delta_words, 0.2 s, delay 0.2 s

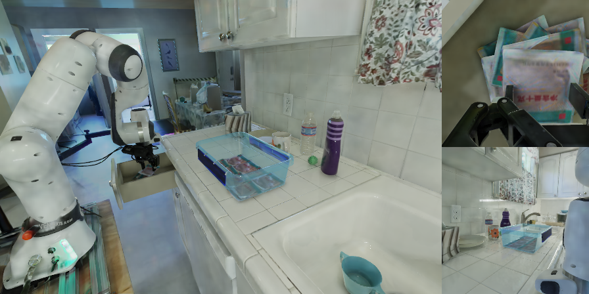R -434 538 1045, -9 99 12, -94 -12 31, 65. Camera 438, -3 38 92, 100 7 0

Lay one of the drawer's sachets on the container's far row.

R right 20 up 125 near 24 tipnear 1 cw 5 tipright 1 close 10
